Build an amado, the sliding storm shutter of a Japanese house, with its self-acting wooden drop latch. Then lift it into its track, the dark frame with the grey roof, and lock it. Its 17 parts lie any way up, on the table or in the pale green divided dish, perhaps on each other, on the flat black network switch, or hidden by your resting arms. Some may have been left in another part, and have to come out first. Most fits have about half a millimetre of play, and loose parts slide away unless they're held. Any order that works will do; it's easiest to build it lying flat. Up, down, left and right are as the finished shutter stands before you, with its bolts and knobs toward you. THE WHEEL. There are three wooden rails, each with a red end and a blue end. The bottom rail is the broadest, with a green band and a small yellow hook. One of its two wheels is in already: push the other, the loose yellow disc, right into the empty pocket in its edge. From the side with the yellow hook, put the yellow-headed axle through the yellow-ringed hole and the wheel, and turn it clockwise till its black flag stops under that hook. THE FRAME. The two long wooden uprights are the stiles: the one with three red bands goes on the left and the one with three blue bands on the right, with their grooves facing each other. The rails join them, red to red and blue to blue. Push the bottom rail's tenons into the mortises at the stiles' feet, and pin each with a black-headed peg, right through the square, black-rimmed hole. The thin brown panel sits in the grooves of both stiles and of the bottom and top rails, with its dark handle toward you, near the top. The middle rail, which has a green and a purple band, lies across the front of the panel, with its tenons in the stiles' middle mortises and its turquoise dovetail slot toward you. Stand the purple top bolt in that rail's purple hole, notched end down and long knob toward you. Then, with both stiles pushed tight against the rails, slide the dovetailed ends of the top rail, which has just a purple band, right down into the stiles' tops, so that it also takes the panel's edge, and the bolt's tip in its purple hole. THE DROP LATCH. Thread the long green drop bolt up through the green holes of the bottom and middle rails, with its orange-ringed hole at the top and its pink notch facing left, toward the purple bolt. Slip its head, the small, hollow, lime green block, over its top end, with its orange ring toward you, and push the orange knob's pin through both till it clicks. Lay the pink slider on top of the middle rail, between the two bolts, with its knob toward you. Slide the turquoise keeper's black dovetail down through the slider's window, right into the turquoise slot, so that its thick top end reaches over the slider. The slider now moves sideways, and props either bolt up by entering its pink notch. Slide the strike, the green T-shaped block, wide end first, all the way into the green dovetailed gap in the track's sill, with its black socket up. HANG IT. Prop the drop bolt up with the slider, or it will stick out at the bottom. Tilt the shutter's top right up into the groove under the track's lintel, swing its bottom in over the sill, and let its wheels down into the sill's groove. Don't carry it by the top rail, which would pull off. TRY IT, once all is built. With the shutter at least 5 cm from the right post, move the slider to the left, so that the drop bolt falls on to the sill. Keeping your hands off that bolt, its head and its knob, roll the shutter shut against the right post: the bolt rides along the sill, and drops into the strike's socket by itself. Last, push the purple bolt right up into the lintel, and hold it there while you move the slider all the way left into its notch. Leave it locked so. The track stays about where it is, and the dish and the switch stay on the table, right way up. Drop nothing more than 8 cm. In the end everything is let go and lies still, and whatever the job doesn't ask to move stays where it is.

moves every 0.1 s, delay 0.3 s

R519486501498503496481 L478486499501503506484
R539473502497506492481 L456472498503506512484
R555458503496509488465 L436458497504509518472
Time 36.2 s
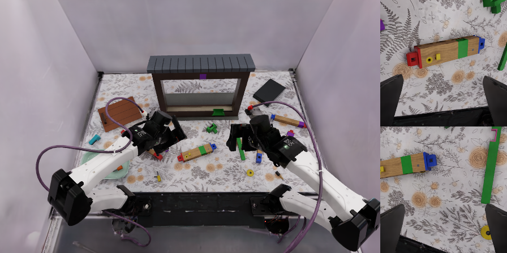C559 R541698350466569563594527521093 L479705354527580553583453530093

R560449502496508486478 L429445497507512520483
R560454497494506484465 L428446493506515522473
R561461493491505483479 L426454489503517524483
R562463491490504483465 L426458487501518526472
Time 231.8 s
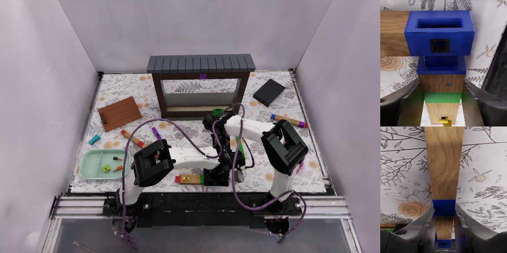C559 R526736346501600500600499498020 L511739321500600500500500400040

R496500500
R496500500
R497500500
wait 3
R497500500
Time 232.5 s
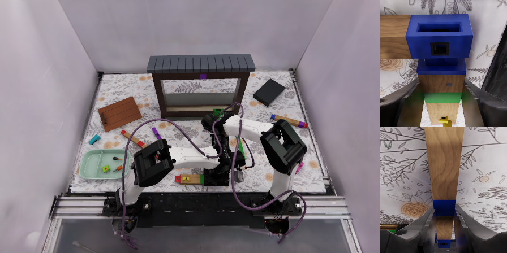C559 R525736346501600500600499498020 L511739321500600500500500400040

R494500500
R492500500
R490500500
R489500500
R487500500
R488500499
R489500499500502503490
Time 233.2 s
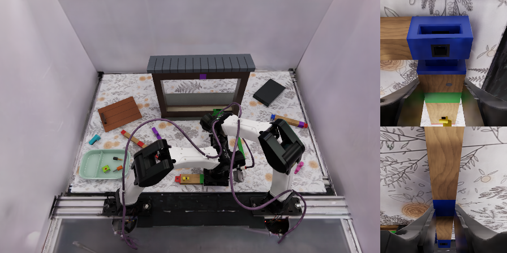C559 R525736346503600500600497499020 L511739322500600500500500400040

R490500500500502504490
R490500500500502504490
R490500500500502504490
R490500500500502504490
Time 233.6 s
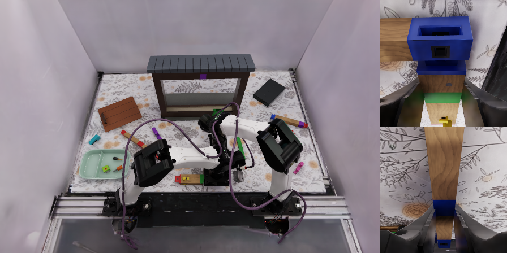C559 R524736346505600500600495500020 L511739321500600500500500400040

R490500500500502504490
R490500500500502504490
R491500500500501504490
R492500500500501504490
R494499501500500503490
hold
R504499500 L502500501
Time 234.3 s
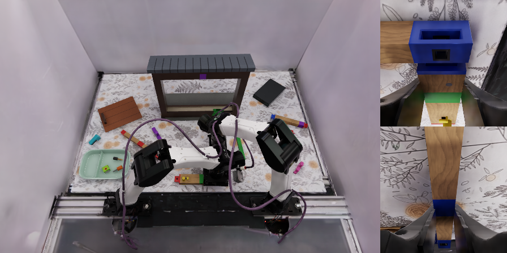C559 R523736346503600500600497498020 L510739321499600500500500400040

R504499500 L502500501
R504499500 L502500501
R503499500 L502500500
R503499500 L502500500
R503499500 L502500500
R503499500
R503500499
R502500499
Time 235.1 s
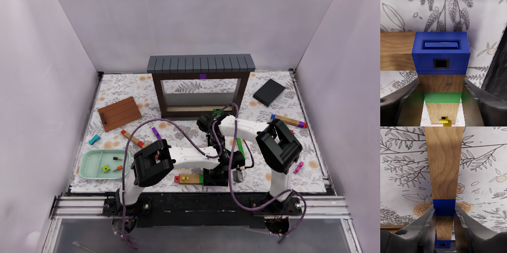C559 R521737346501600500600499498020 L510739321499600501500501400040

hold
R502500501
R502500503
R502500503501501500528
R501500502501501500528
R501500502501501500527
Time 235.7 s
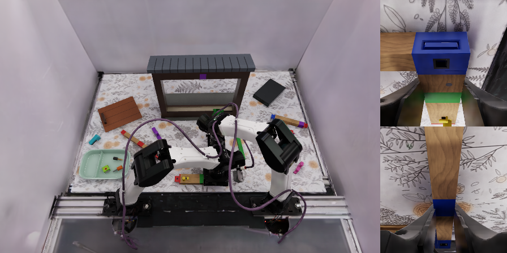C559 R521736346501600500600499499020 L511739322500600501500501400040

R503500502
R504501503
R504501502
R504501502
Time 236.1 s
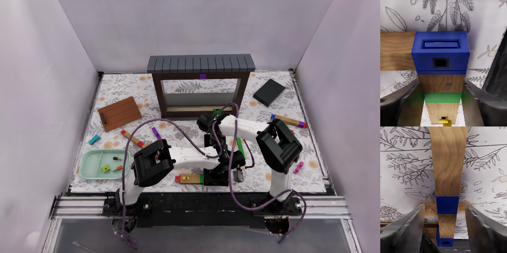C559 R521736346499600499600501499047 L511739322500600501500501400040

R504501502
R504501502
R504501501
R504500501
R503500500
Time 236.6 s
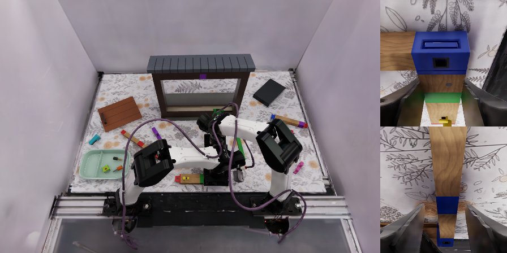C559 R521736346499600499600501498047 L511739322500600501500501400040

R502500499
hold
hold
R501494498
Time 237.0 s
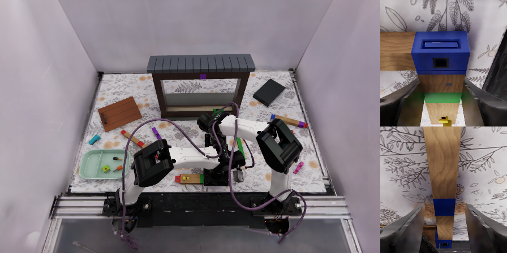C559 R521736346501600500600499498047 L511739322500600501500501400040

R501487498
R502474499
R504461501
R516449510505500504500
R530444518508499506500
R545447519511499506500
R551451518512497505500
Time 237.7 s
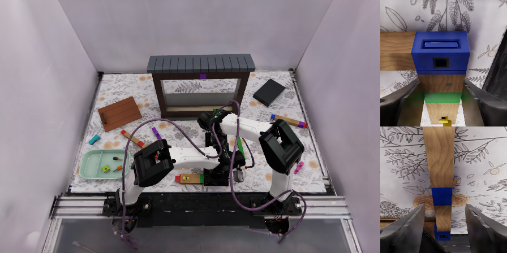C559 R522731347500600501600500497047 L511739322500600501500501400040

R554460513513495503500
R556467508513494501500
R560473505514494499500
R561475504516494498500
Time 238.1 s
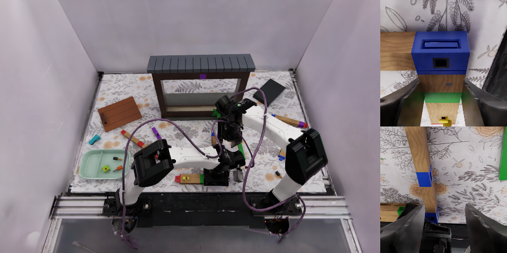C559 R533714355492598515599510493047 L511739322500600501500501400040

R565480501519494495500 L499500499
R567484499521494493500 L498500497499500501490
R570492496524495489500 L498500497499500501528
R572498495527496486500 L498500498499500501528
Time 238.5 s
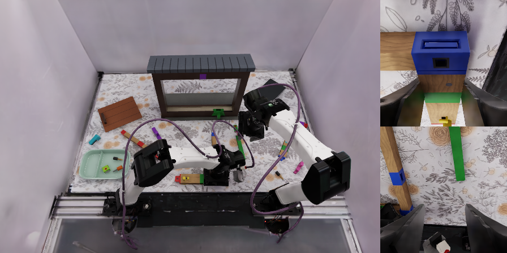C559 R555703357491594532599512493047 L511739322500600501500501400040

R548501500520495488500 L498500498499500501527
R525499507513493491500 L498500498
R504496515507491495500 L498500498
R498498515504492497500 L498500498
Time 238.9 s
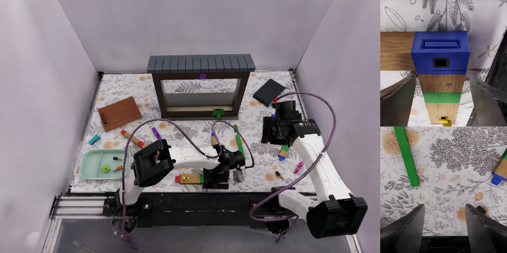C559 R576702352499587550599506490047 L511739322500600501500501400065

R497500512502494499500 L499500498
R496499510502495499500
R496500509502496500500
R496500506
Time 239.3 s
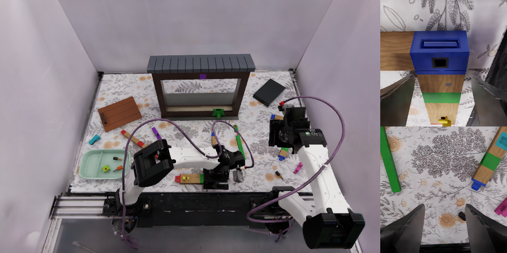C559 R580702352503583555600501494047 L510739322500600501500501400067

R496499503
R497500501
R498500499
R499501499
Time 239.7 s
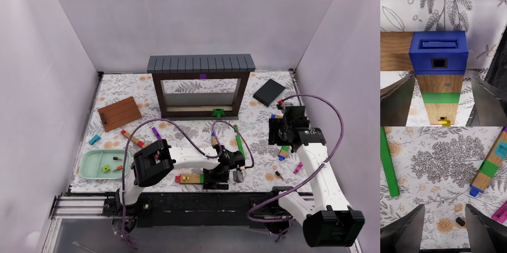C559 R580702355502582557600499497047 L511739321500600500500500400067

hold
hold
hold
hold
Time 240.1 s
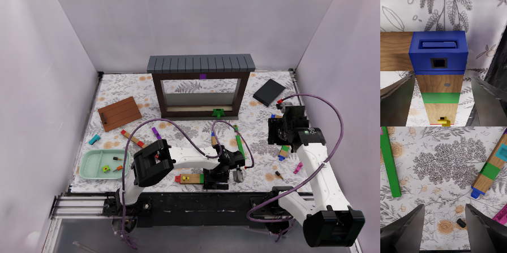C559 R580701355501582558600500498047 L511739321500600500500500400067

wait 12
L500493500
L500486500
L496473501500497500500
L493461502500494500500
L473456507499479500500
L454456511497465501500
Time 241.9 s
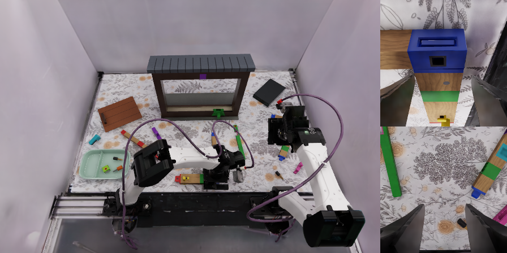C559 R579701355501582558600500498047 L510738321499600500500500400067

L437462515496453502500
L426470516494447504500
L426479511493445505500
L429483508492445505500
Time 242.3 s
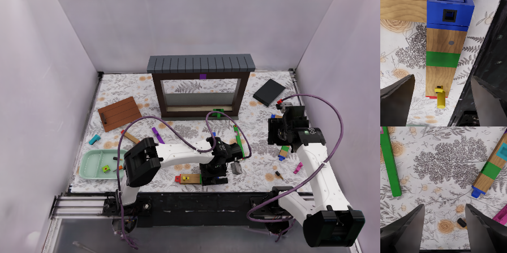C559 R580702355501582557600500498047 L505726323502600500518499402067

L432487507491446504489
L433489507491446504489
L433493506491446503482
L434495505491447503490
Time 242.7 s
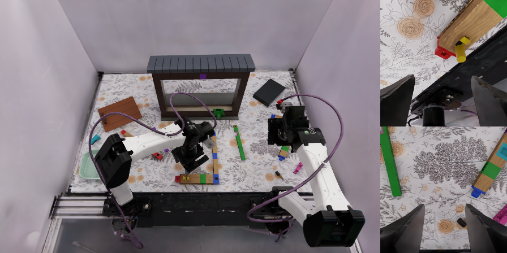C559 R579702355501582557600500498047 L484717330502600497566496425066

L435499505491448502484
L436501505490448501490
L437505505490449501487
L438507505490450500493
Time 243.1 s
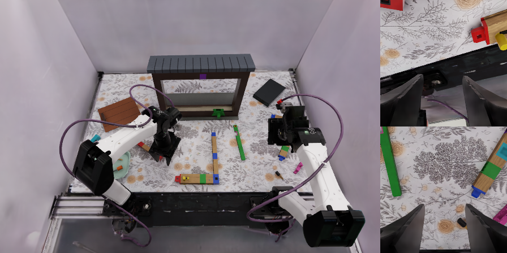C559 R579702355501582557600500498047 L464714335505600493596493472046

L439510504490451499495
L440513505490451498500
L441517505490451498500
L442521506490451497500
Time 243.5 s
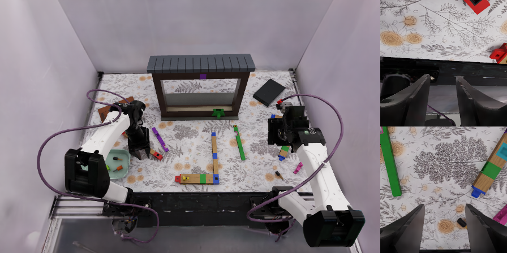C559 R579702355501582557600500498047 L443714340510599492596493527032

L443526509490451496500
L442528512492450496500
L442531516494450496500
L440531519496450497500
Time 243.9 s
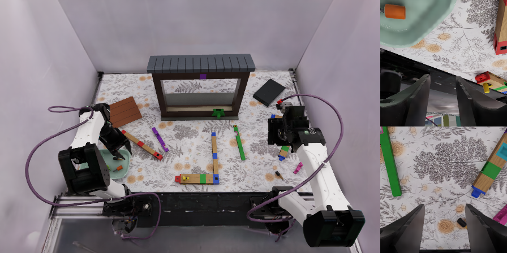C559 R579702355501582557600500498047 L423717342516598491569496573032

L457522518499464498500
L474513515500479500500
L491505511501491500500
L497501508501497500500
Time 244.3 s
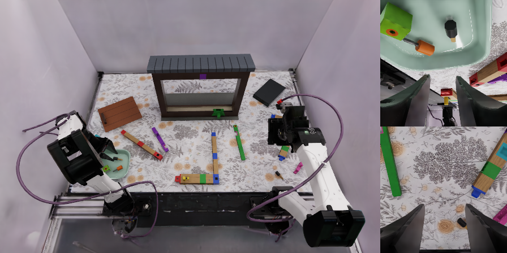C559 R579702355501582557600500498047 L406726344524597492524501597032

L498502506
L498503504
L498503503
L499502502
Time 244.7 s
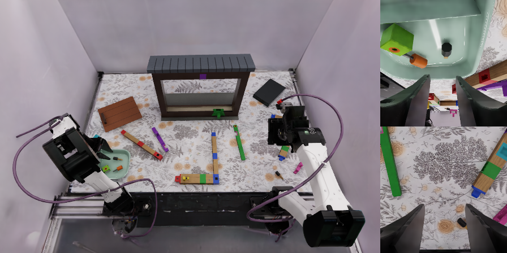C559 R579702355501582557600500498047 L402727346525597496512501599032

hold
hold
hold
hold
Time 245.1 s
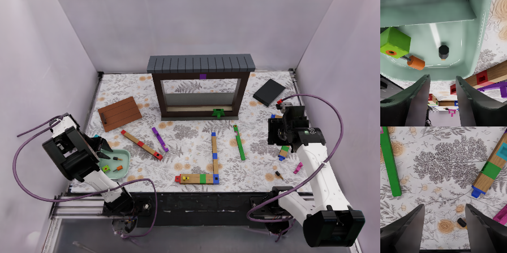C559 R579702355501582557600500498047 L401728347525597496511501599032

hold
L501508499
L502515499
L503520499
L505519496
L506518495
L506515495
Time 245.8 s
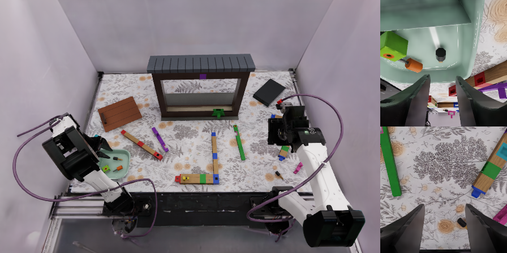C559 R579702355501582557600500498047 L400729348524597497511500599032

L506515495
L507515494
L506515494
L506515494
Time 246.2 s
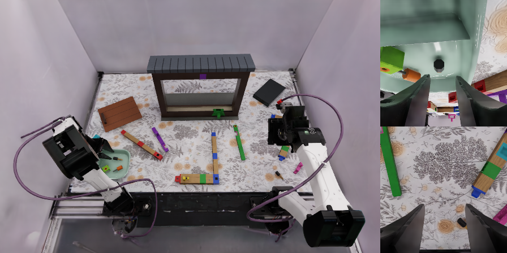C559 R579702355501582557600500498047 L401733348524597498512500599032

L506514494
L506511493
L506508493
L506506493
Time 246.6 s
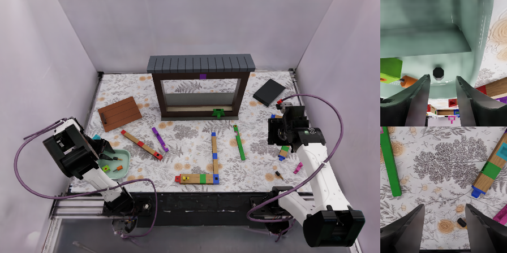C559 R579702355501582557600500498047 L401736349524597498512500599032

L506505493
L506505493
L505504493
L503502496
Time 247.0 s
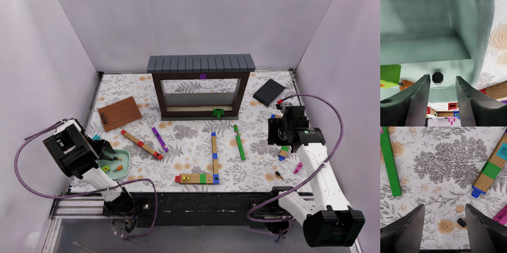C559 R579702355501582557600500498047 L401737349524597498512499599032

L501501498
hold
hold
hold
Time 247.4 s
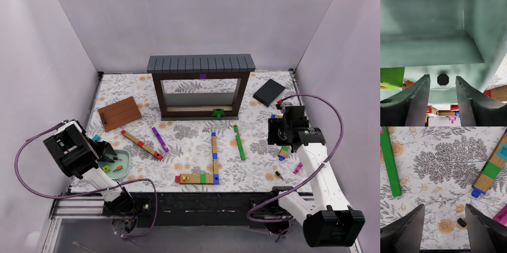C559 R579702355501582557600500498047 L403738347525597496511501599032

L500500500501500500468
L500500500501500500468
L500500500501500500480
L499499500500500501489
L499499500500500501489
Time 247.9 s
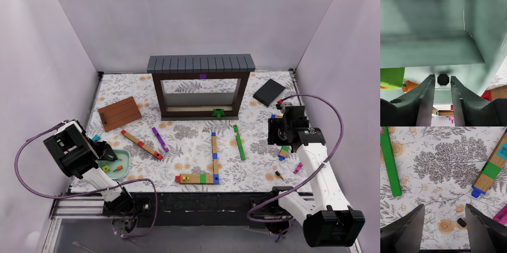C559 R579702355501582557600500498047 L403738347525597496511501599016

L499499500500500501489
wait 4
L499486500
L500473499
L515463496506510502490
L530456494511519504490
L549458490518531506490
L563465483521539506490
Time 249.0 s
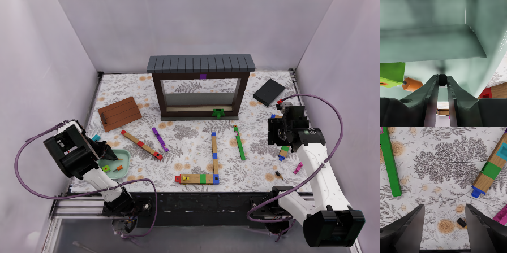C559 R579702355501582557600500498047 L403736347525597497511500599012

L569472480522544504490
L567476482523545503490
L566478485524545502490
L565481486525545502490
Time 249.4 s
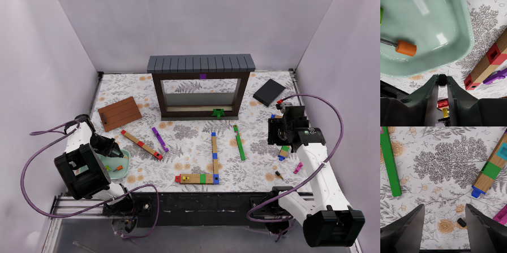C559 R579702355501582557600500498047 L417723345516598510539484590012

L566482487525545501490
L565483490527544500490
L564484494528543498490
L564485496529542497490
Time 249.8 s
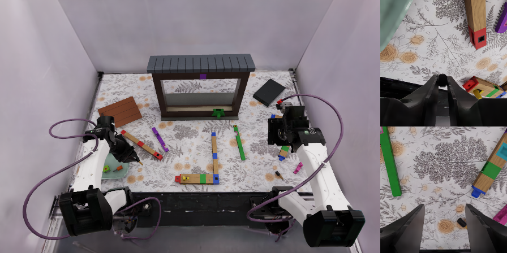C559 R579702355501582557600500498047 L438716339520594526576468557012

L564485499531541496490
L566484501533541496490
L566485504534539494490
L568484505536539492490
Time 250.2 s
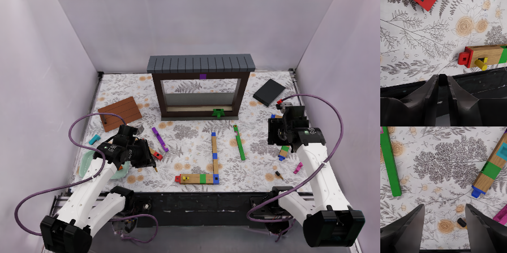C559 R579702355501582557600500498047 L458712332537585536591458506012

L570483507537538488490
L574482506538539486490
L577482505538540483490
L580481504538541481490
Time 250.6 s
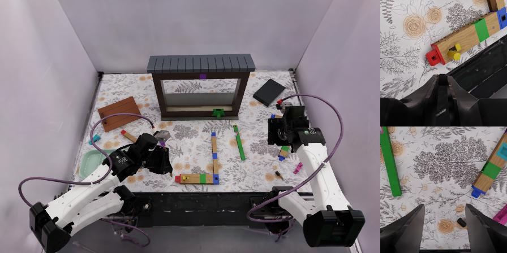C559 R579702355501582557600500498047 L477711326557574536580459456012

L581479501538541477490
L583476497538542473490
L578474495535540471490
L573472494533537471490
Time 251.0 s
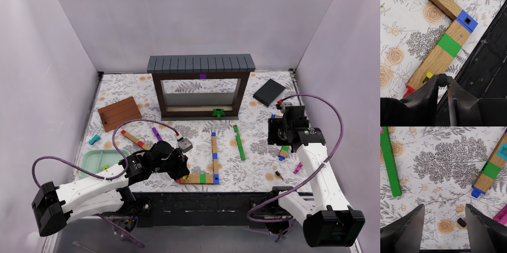C559 R579702355501582557600500498047 L495713324575560527552470420012

L557473496527529473490
L543479497522521477490
L528488498516514481490
L518497499512509485490
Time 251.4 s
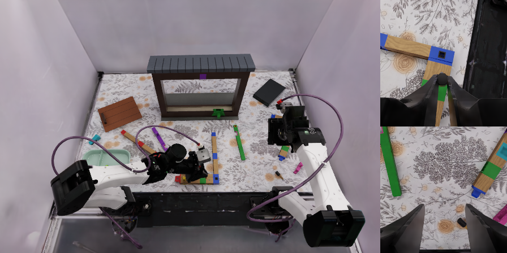C559 R579702355501582557600500498047 L515717322590542507514486402012

L513504500509506488490
L512506500508505490490
L512497501507504490490
L511491501506503491490
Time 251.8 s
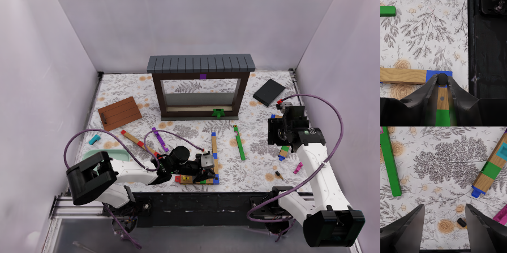C559 R579702355501582557600500498047 L519720321594535502505493400012

L507491500505503494490
L506491500505503495490
L506492500504503495490
L506492500504503495490
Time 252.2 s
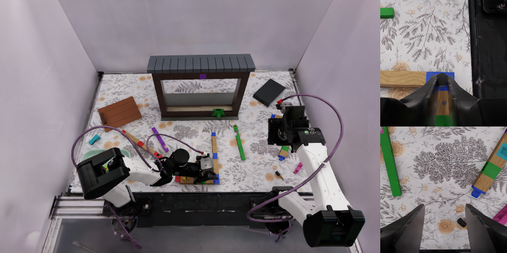C559 R579702355501582557600500498047 L521722321595531502503495400012

L506492500504502495490
L505493500503502496490
L503494500502501497490
L502497500
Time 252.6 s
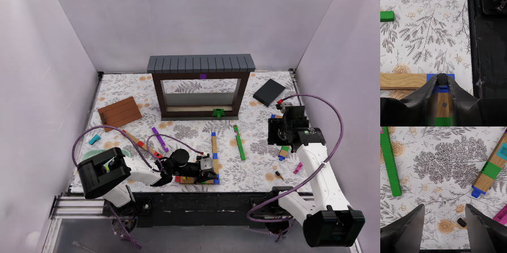C559 R579702355501582557600500498047 L521722321596529501502497400012

hold
hold
hold
hold
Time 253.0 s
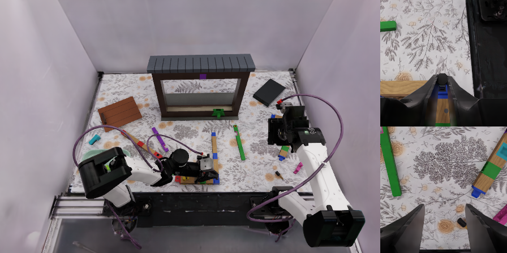C559 R579702355501582557600500498047 L522720321597526500501499400012

hold
L500501500499500504490
L501501500499499506490
L503502500499499509490
L505497502500498509490
L506494505501497509490
L504495505501497509490
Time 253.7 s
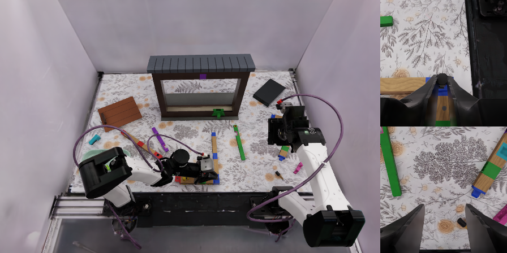C559 R579702355501582557600500498047 L522722320596529499500498400012

L501497505501497508490
L500498505501497505490
L499497506501497503490
L501494506501497501490
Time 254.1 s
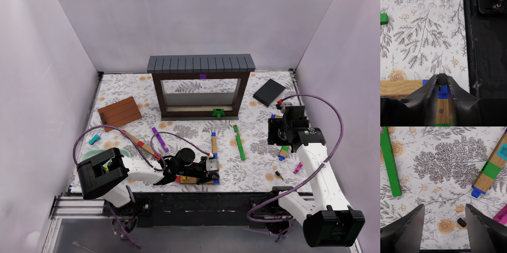C559 R579702355501582557600500498047 L524722320593537499500497400012

L501493506501497501490
L501494505
L501494504
L501496502
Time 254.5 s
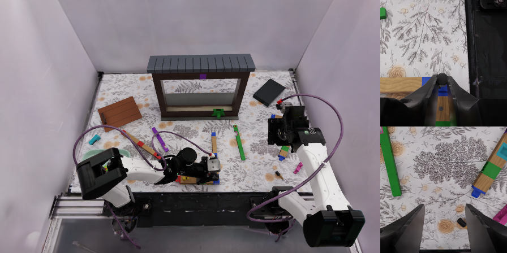C559 R579702355501582557600500498047 L523722320592540499501497400012

L501498501
L501498500
L502498500
L501498500
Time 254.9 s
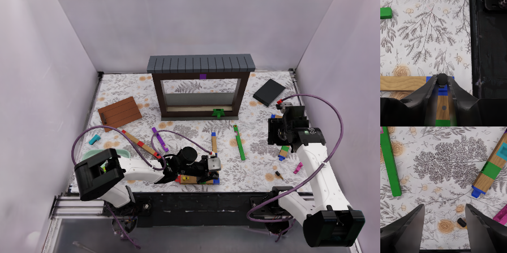C559 R579702355501582557600500498047 L523721321591540502503498400012

L501498500
hold
hold
L501500501
L501501503
L501501503
L501501502
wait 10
